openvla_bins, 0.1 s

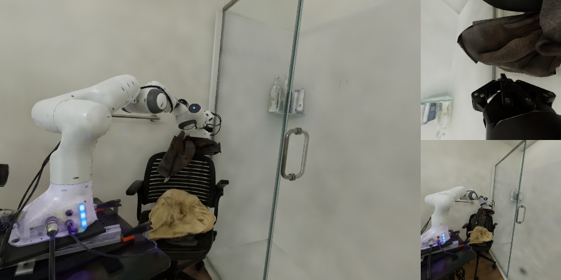R -30 -45 1539, 18 40 90, -97 -9 24, 0. Camera 518, 7 -99 -12

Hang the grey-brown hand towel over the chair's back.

128 130 129 128 127 128 1
